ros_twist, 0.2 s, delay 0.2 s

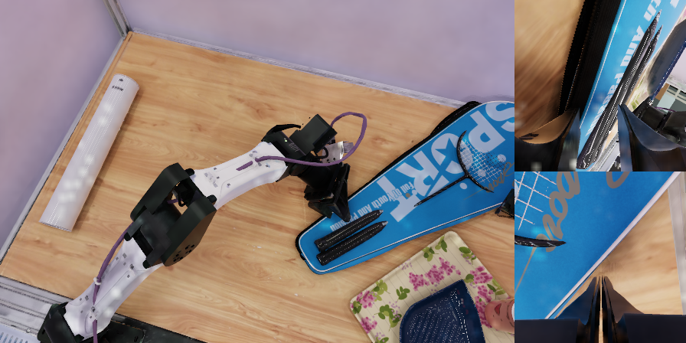R 486 -469 31, 38 -12 -92, -29 -96 0, 0. L 377 -124 28, -16 -81 -56, -6 -56 82, 29. Camera 145 6 745, 36 10 -93, 28 -96 0

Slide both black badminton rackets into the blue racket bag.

right_twist: {linear: {x: 0.000, y: 0.000, z: 0.000}, angular: {x: 0.00, y: 0.00, z: 0.00}}
right_gripper: {position: 0.000}
left_twist: {linear: {x: 0.002, y: 0.001, z: -0.002}, angular: {x: 0.00, y: 0.00, z: 0.00}}
left_gripper: {position: 0.020}
